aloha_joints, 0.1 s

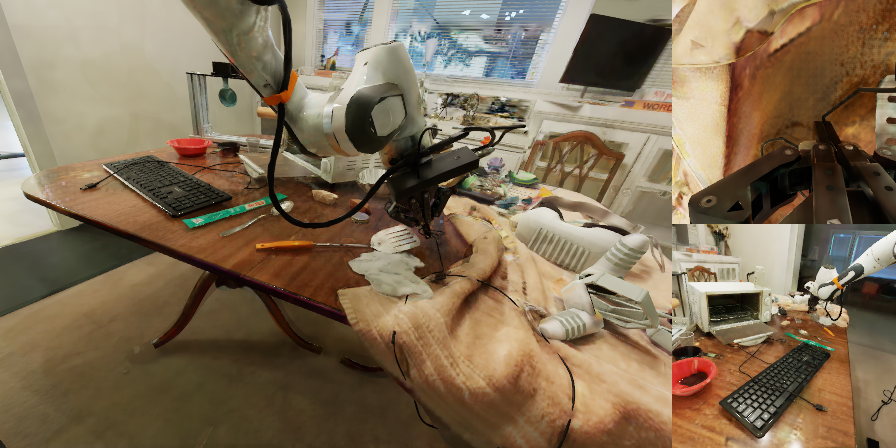R joints -44 65 8 -65 -27 155 -56, 660 -550 33, 26 -37 -89, -51 73 -45, 2. Camera 110 -599 294, 81 37 -45, 46 -88 9
[-0.773, 1.139, 0.133, -1.129, -0.466, 2.705, -0.971, 0.02]

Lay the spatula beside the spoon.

[-0.759, 1.129, 0.117, -1.111, -0.466, 2.689, -0.951, 0.00]
